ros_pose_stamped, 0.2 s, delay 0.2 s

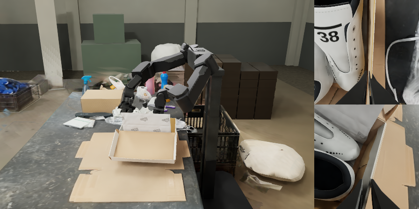R 509 237 128, 15 72 -68, 94 11 32, 13. L 308 223 112, 16 -2 -99, -20 -98 -1, 2. Camera 484 1844 811, -10 -93 -34, -99 11 0
right_pose: {position: {x: 0.5087, y: 0.2368, z: 0.1280}, orientation: {x: -0.562, y: -0.723, z: -0.361, w: 0.178}}
right_gripper: {position: 0.0134}
left_pose: {position: {x: 0.3079, y: 0.2234, z: 0.1117}, orientation: {x: 0.992, y: -0.101, z: 0.079, w: 0.003}}
left_gripper: {position: 0.0025}

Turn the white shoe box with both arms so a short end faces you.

right_pose: {position: {x: 0.5110, y: 0.2360, z: 0.1203}, orientation: {x: -0.531, y: -0.747, z: -0.359, w: 0.178}}
right_gripper: {position: 0.0102}
left_pose: {position: {x: 0.3105, y: 0.2016, z: 0.1167}, orientation: {x: 0.992, y: -0.078, z: 0.099, w: 0.013}}
left_gripper: {position: 0.0000}
